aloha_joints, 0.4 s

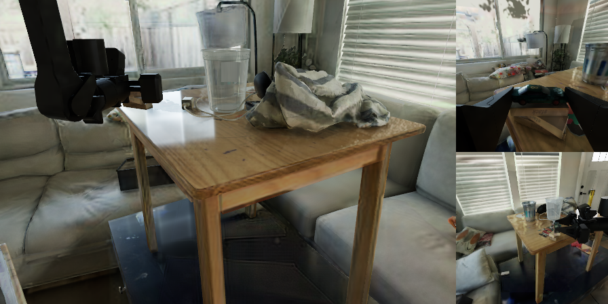R joints 24 130 41 87 -18 -1, 422 248 59, 74 67 -4, 67 -74 0, 66. Camera 108 -440 182, 62 68 -39, 74 -68 -1
[0.422, 2.265, 0.715, 1.514, -0.312, -0.011, 0.77]

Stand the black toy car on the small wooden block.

[0.424, 2.285, 0.726, 1.525, -0.309, -0.015, 0.30]
